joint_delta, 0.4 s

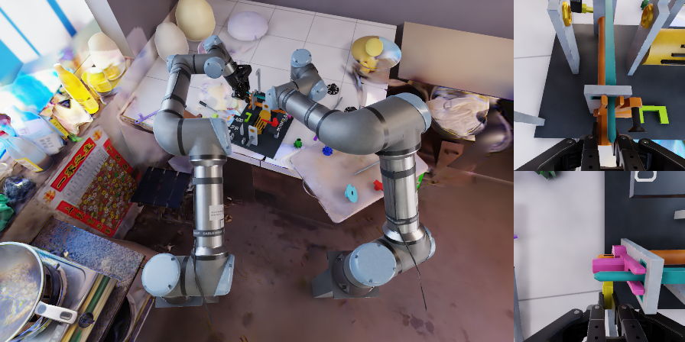R joints -68 -130 -78 -56 83 -131, 749 -189 55, 12 -7 -99, 47 88 -1, 13. L joints -91 -154 -35 -94 64 119, 808 41 48, -21 -43 -88, -89 46 -1, 18. Camera -122 18 1068, 47 0 -89, -4 -100 -2

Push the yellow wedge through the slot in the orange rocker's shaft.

R496494513478519497487 L500500500500500500482
